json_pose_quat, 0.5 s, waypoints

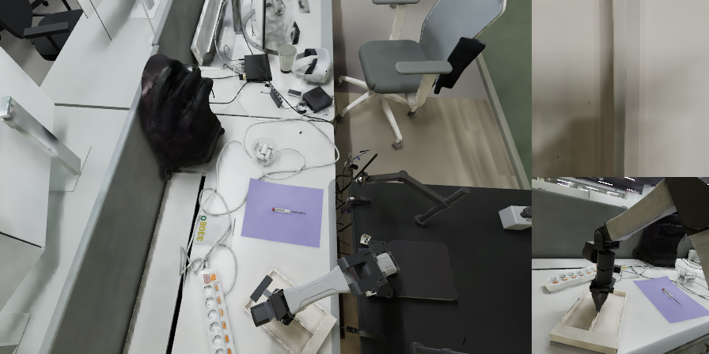R 321 179 36, -4 -3 -100, -58 -81 5, 3. Camera 415 208 1155, 2 -45 -89, -100 -6 0
{"arm": {"position": [0.321, 0.179, 0.036], "rotation": [0.020, 0.952, -0.305, -0.017], "gripper": 0.003}}

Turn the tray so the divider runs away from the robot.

{"arm": {"position": [0.330, 0.223, 0.037], "rotation": [0.004, 1.000, -0.012, -0.004], "gripper": 0.000}}
